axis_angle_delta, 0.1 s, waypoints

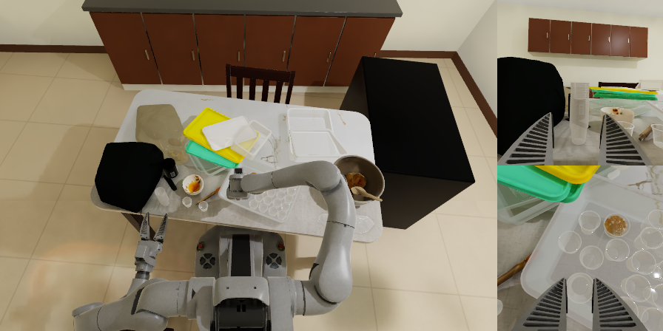R 507 15 69, 34 0 -94, 1 -100 0, 40. L 391 383 79, 99 -10 9, -10 -100 0, 75. Camera -97 4 1322, 52 -3 -85, -1 -100 3

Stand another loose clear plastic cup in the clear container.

right position: 0.0 0.0 -1.8; rotation: -0.24 -0.29 0.93 0.2; gripper: 4.0
left position: 0.0 0.0 0.0; rotation: -0.17 0.98 0.08 0.3; gripper: 7.6
